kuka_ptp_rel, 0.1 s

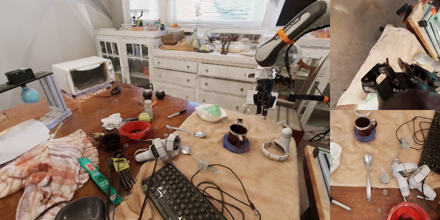R joints -64 18 17 -128 0 127 -82, 322 -313 70, -17 31 -94, -54 76 35, 35. Camera 381 537 512, 45 -73 -52, -85 -52 -1

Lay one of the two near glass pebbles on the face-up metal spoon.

PTP_REL {A1 1.01, A2 -1.21, A3 -0.79, A4 -2.11, A5 -2.30, A6 2.30, A7 5.18}
GRIP(34.8)
